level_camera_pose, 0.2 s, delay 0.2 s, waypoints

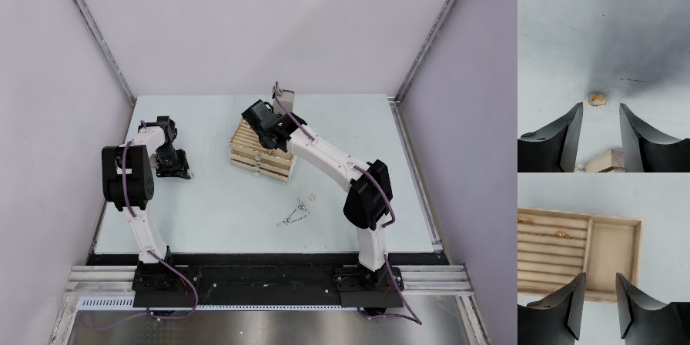R 58 743 583, 22 60 77, 97 -3 -25, 32. L -279 927 554, -3 100 0, -18 0 98, 37. Camera 952, -1 86 51, 100 1 0
R514686396522560577597497475032 L430732389497600500482500598037

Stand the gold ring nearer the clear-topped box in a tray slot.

R532693375501592539598507481044 L431733387497600501482499598038
